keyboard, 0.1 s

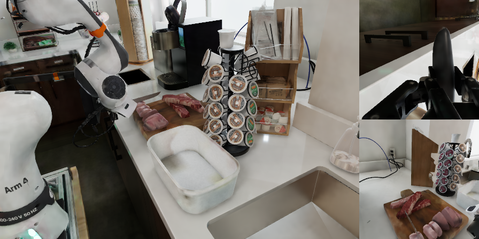R -331 439 907, -36 55 75, -17 -83 53, 28. Camera 512, -4 50 87, 100 8 0

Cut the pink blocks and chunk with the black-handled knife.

> f2 x28
